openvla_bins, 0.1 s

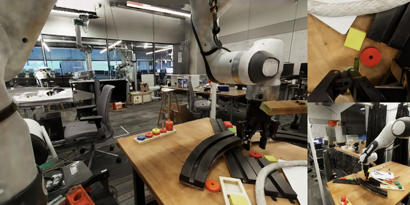R 349 154 525, 2 98 19, -99 4 -11, 51. Camera 305, -3 -98 -21

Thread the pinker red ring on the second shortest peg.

128 128 128 128 128 128 161
